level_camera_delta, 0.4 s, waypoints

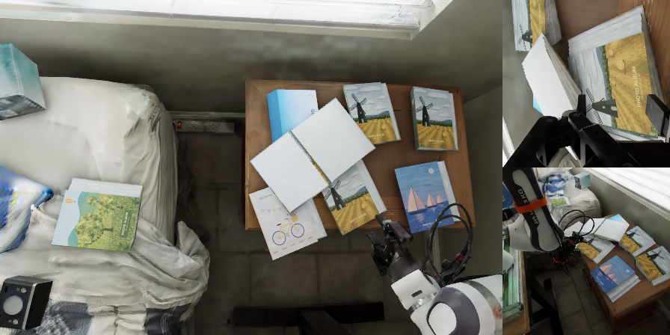R 376 813 -12, -17 66 73, -3 74 -67, 62. Camera 876, 8 98 16, 100 -8 0

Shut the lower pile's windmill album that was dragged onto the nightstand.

R471489510517431446470
